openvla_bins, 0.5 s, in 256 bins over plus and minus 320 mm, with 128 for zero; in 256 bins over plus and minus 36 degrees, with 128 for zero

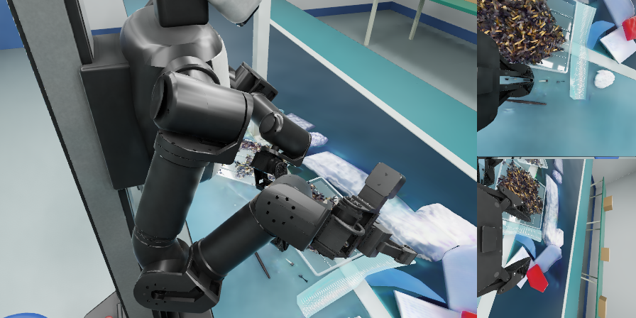R 323 162 748, 66 20 72, 57 50 -66, 92. L 122 244 967, 19 92 34, -84 33 -43, 6. Camera 812, 0 -79 -61

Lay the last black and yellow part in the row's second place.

128 128 128 128 128 128 255 128 130 129 128 128 128 52
